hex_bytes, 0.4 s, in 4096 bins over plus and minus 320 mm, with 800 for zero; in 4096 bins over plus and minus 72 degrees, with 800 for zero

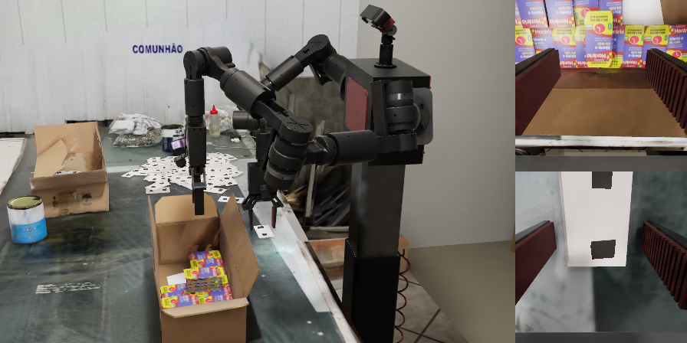R 16 844 1787, 0 100 -1, -98 -1 -21, 67. L -149 595 1379, 0 100 0, -18 0 98, 66. Camera 862, 0 34 94, 100 0 0

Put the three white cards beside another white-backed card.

80080181B80480180033E800800800800800800338
